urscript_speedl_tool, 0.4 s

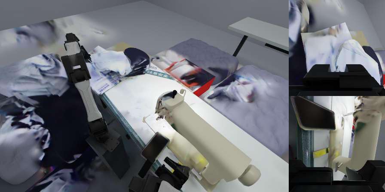R 168 632 111, 52 57 64, 40 -82 40, 72. L -404 601 859, 0 73 69, 81 -40 42, 10. Camera 922, 1 76 65, 100 -1 0

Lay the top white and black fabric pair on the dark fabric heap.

speedl(in_tool([0.000, 0.000, 0.000, 0.00, 0.00, 0.00]), a=5) # right
rq_move(0) # right
speedl(in_tool([0.004, -0.003, -0.002, 0.00, 0.00, 0.00]), a=5) # left
rq_move(255) # left
